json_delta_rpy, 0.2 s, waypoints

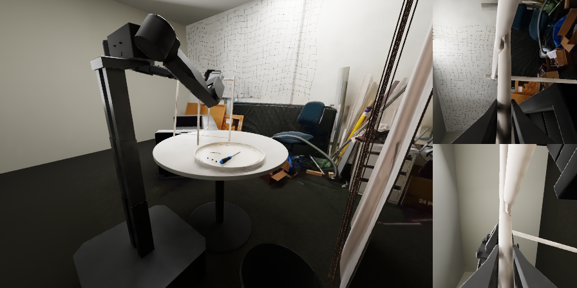R 573 121 495, 21 98 0, 3 0 -100, 16. L 581 236 496, 99 -9 -14, -14 -6 -99, 16. Camera -384 -854 409, 71 63 -31, 67 -75 0

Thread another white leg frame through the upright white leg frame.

{"right": {"position": {"x": 0.5, "y": 8.5, "z": 14.0}, "rotation": {"roll": 0.2, "pitch": 0.2, "yaw": 0.2}, "grip": 0.00}, "left": {"position": {"x": -6.1, "y": -8.2, "z": -14.0}, "rotation": {"roll": -0.5, "pitch": -1.0, "yaw": 0.3}, "grip": 0.00}}
